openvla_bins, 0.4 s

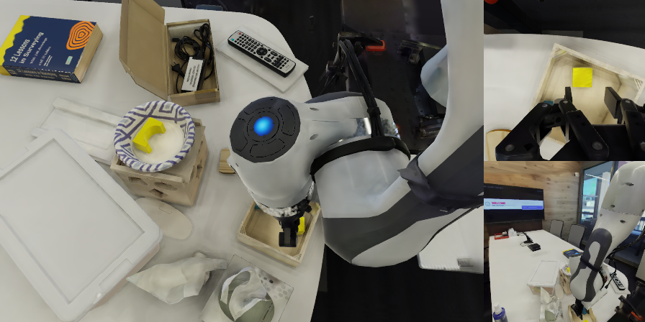R 95 106 608, 23 40 89, -6 92 -39, 45. Camera 679, -1 -45 -90

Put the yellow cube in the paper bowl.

130 134 140 128 127 131 132
